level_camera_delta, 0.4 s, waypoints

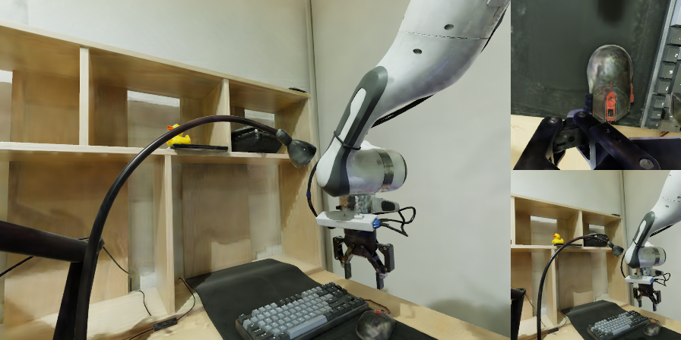R 257 250 577, 0 100 0, -62 0 78, 75. Camera 370, 0 -7 100, 100 5 0

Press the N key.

R466505504492464514480
